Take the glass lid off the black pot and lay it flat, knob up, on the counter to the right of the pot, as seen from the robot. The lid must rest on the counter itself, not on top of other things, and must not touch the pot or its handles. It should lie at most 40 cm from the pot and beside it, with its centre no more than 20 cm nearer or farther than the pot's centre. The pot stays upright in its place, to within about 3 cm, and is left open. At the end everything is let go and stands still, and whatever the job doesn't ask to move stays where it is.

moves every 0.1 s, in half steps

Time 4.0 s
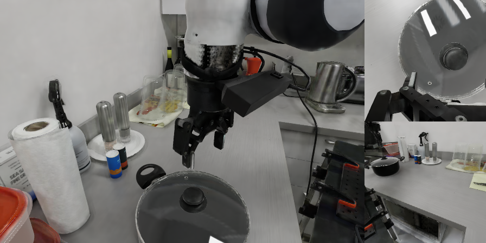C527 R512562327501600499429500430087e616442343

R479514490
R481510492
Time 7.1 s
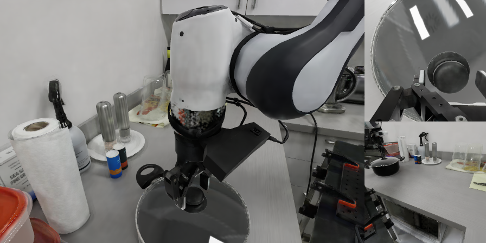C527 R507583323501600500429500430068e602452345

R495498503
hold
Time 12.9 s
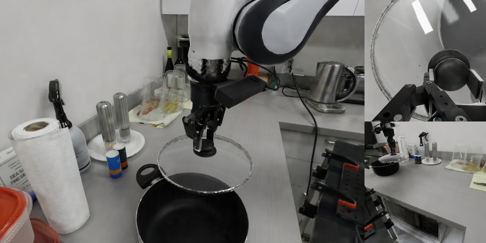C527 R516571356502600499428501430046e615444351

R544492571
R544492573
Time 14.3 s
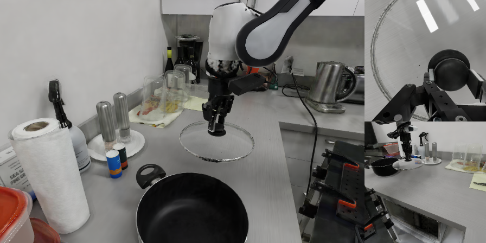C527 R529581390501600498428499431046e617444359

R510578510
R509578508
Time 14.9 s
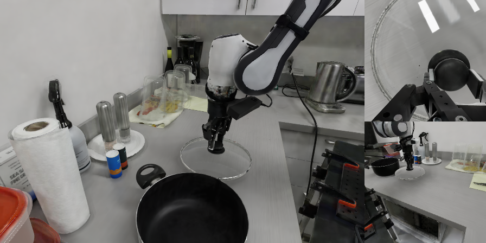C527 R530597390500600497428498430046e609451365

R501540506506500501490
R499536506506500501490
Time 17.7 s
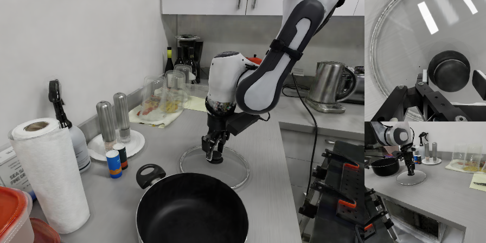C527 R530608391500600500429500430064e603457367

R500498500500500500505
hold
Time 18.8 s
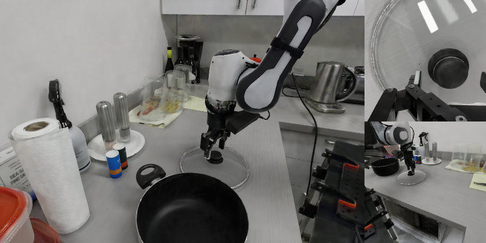C527 R530605391499600501429500430082e604455366

R502392498498500498510
R505386495
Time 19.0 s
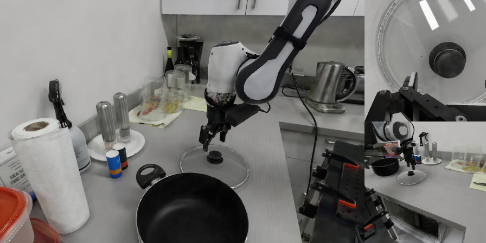C527 R529598392500600502428501431088e607452364

R508394489
R510432488
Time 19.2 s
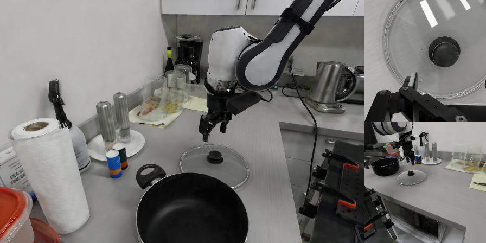C527 R529590392500600502428501431088e612448361

R512466488494498499500
R510492490494496499500
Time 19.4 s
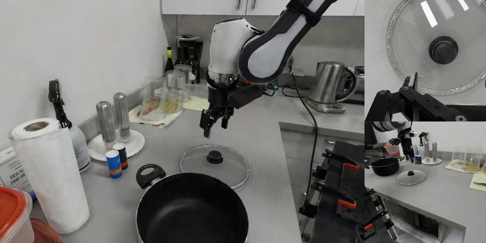C527 R529587392499600503428501431088e614446360

R508504491494496499500
R503506492494496499500
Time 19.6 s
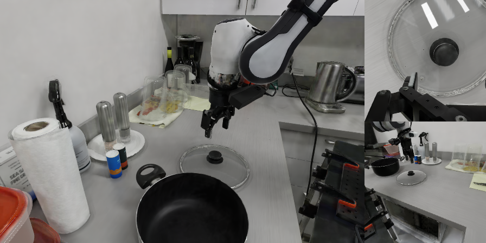C527 R530587392500600502428501431088e614446360

R499504494494498499500
R499502496
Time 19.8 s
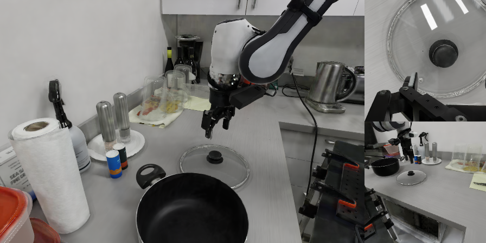C527 R530587391500600501428501430088e614446360

hold
hold
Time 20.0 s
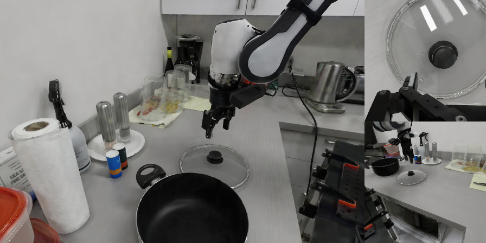C527 R531587391500600500428500430088e614446360

hold
R496502501
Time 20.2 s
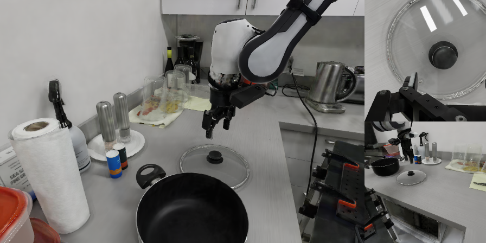C527 R531587391500600500428500430088e614446361

R494500501
R494500501
R496502501
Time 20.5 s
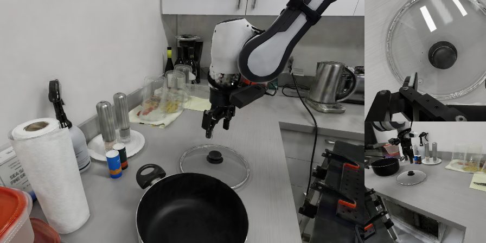C527 R531587391500600500428500430088e614446361

R496502501
R498504502
hold
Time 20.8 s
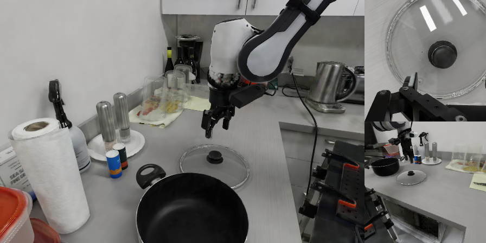C527 R530587391500600500428500430088e614446361

hold
hold
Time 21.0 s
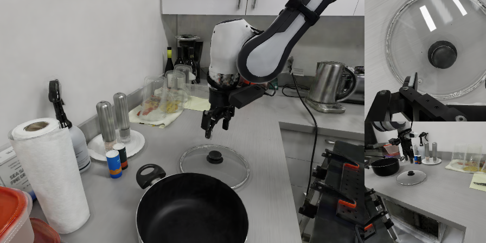C527 R530588391500600500428500430088e614447361

hold
hold
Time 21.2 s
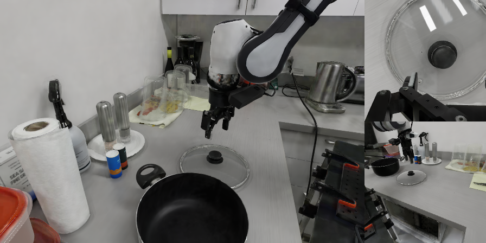C527 R530588391500600500428500430088e614447361

hold
hold
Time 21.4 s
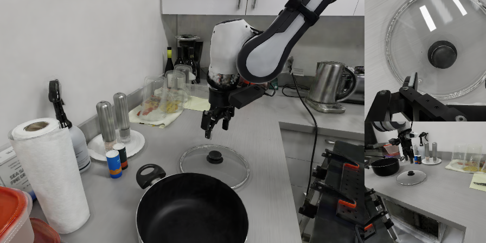C527 R530588391500600500428500430088e614447361

hold
hold
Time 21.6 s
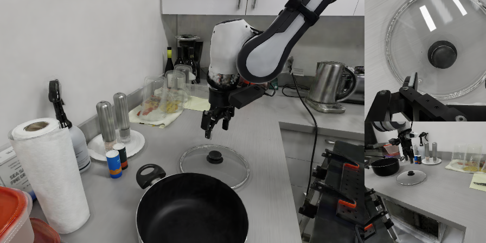C527 R530588391500600500428500430088e614447361

hold
hold
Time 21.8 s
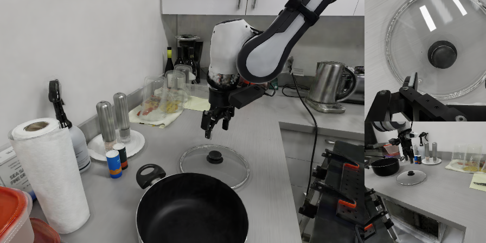C527 R530588391500600500428500430088e614447361

hold
hold
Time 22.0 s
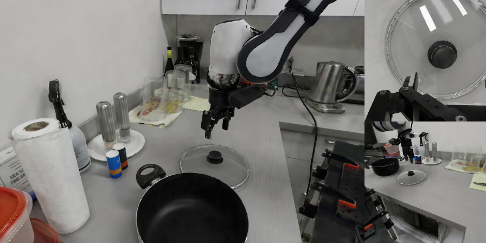C527 R530588391500600500428500430088e614447361

hold
hold
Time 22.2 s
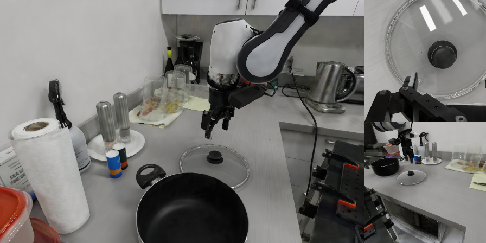C527 R530588391500600500428500430088e614447361

done
